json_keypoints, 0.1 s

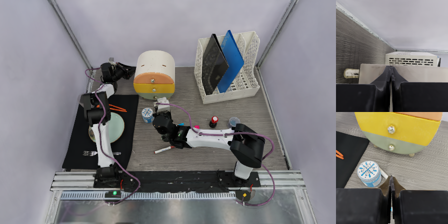R 296 71 181, 94 25 -22, 26 -97 2, 0. L 637 235 121, 80 -57 -17, 6 -21 97, 0. Camera -160 8 963, 50 3 -87, 0 -100 -3
{"right": {"points": [183.2, 41.4, 207.6, 293.8, 80.6, 180.5, 298.9, 61.3, 181.0]}, "left": {"points": [540.8, 303.6, 142.3, 637.7, 233.1, 131.2, 636.6, 237.4, 111.7]}}

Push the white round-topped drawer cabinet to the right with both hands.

{"right": {"points": [183.1, 41.2, 207.4, 293.8, 80.4, 180.5, 298.9, 61.1, 180.9]}, "left": {"points": [573.7, 293.3, 141.9, 657.3, 207.5, 129.8, 656.5, 211.8, 110.3]}}
